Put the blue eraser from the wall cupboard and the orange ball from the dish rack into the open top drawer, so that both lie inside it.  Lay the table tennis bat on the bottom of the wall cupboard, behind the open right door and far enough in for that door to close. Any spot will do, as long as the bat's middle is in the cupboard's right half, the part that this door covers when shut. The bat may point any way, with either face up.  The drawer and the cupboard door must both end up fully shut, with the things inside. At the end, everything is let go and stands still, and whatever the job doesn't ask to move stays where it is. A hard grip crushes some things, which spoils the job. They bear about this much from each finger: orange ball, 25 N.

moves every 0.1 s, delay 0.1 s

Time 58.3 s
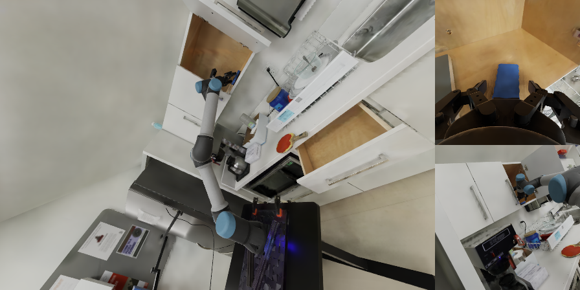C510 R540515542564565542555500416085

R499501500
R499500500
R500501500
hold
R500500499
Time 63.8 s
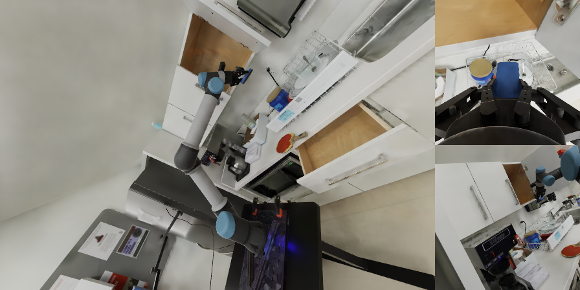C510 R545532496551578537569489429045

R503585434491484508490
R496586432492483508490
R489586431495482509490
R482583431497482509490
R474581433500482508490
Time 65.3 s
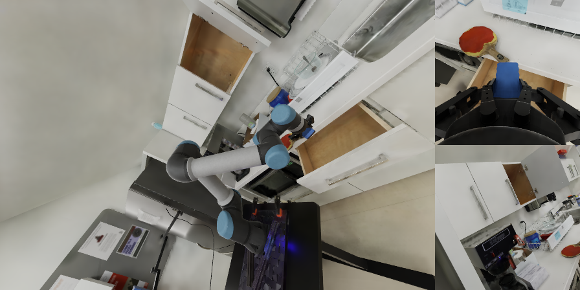C510 R511624424500581559600505493045

R474516489506496498490
R481510493505497499490
R488506496503498499490
R496502498
hold
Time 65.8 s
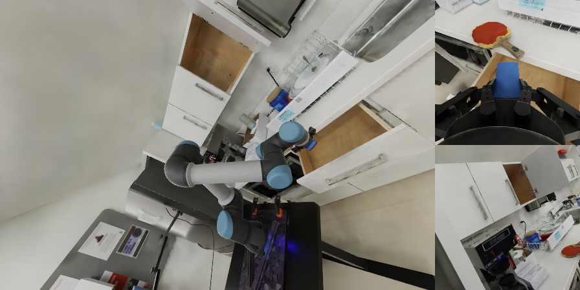C510 R501630420499576565600503499045

hold
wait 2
R502505501500498500490
R505518504500493500490
R508538509501485501490
R510557515503478501490
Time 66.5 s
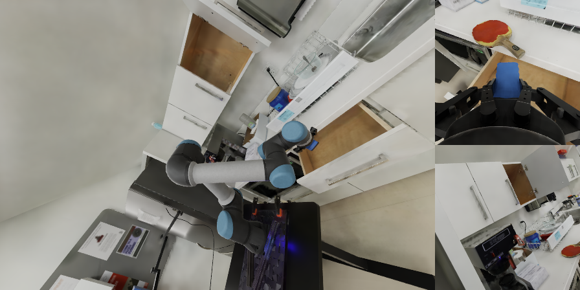C510 R503635421494576565600503506045

R508572521505473501490
R503580524507471501490
R497583526508471501490
R492577524508474501490
R490564521507479501490
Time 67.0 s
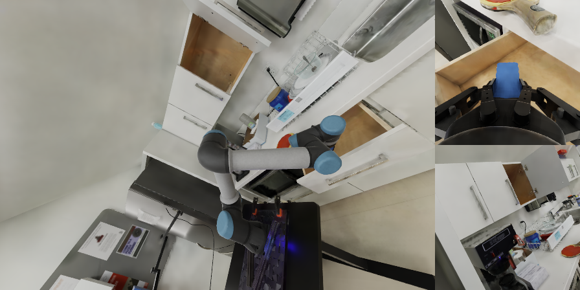C510 R504669431465568564588501547045

R491542514505486501490
R495520507502494501490
R497507502
R498502501
R499502501
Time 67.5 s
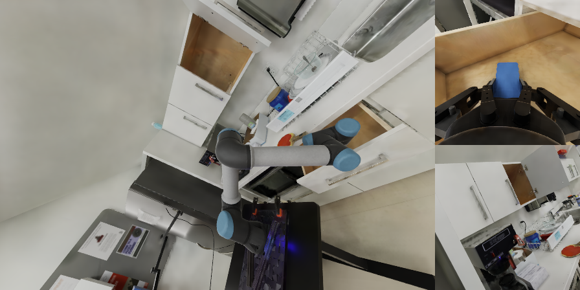C510 R502679434457565562582500557045

R499502500
R499502500
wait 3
R499501500500500500525
R499500500500500500525
R500500500500500500525
R500500500500500500519
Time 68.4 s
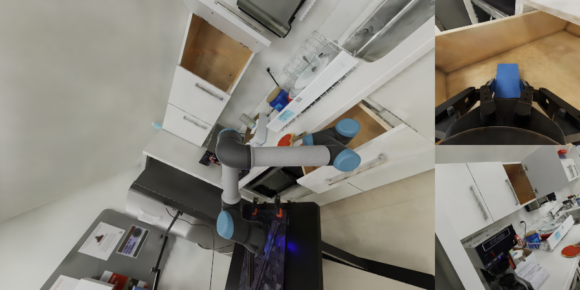C510 R501679434457565562582500557056

R500500500500500500508
hold
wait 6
R500484500
R500469500
R501455498
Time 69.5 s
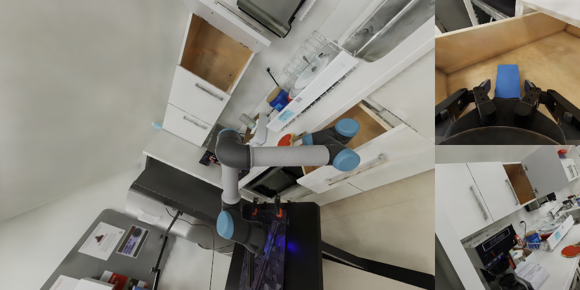C510 R501675434456565562582501557070

R501452496499501499500
R502444493497503499500
R502438490496504499500
R502434488495505500500
R502435487496505500500
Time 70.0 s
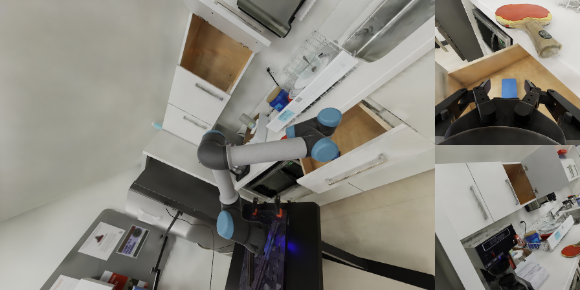C510 R501650432459568561584502554070

R503439492495506500500
R504444498494507499500
R507451512491510499500
R509456523489512499500
R508471524491510500500
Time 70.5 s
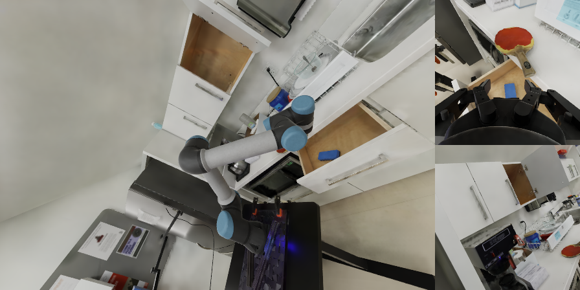C510 R503628432466574558590506544070

R506482518493507500500
R504491513496505500500
R505490514495505499500
R505490514496505499500
R505489514495504499500
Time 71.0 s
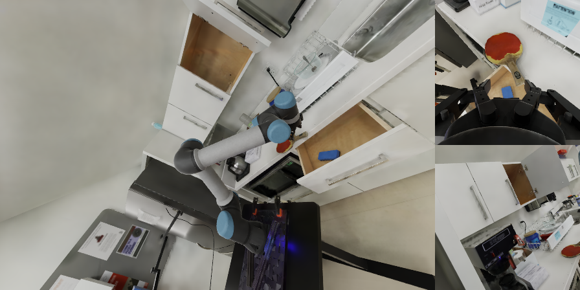C510 R506621441473580553594510532070

R504490513496504499500
R504489513496504499500
R505489513496505499500
R505489514496505499500
R506489514495505499500
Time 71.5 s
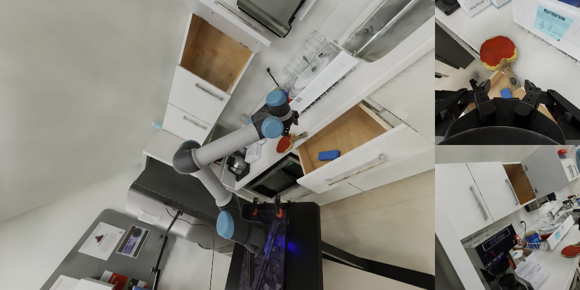C510 R507618447477584550596512525070

R506489514496505499500
R506489514495505499500
R505489513496504499500
R505488513496504499500
R506488513496505499500
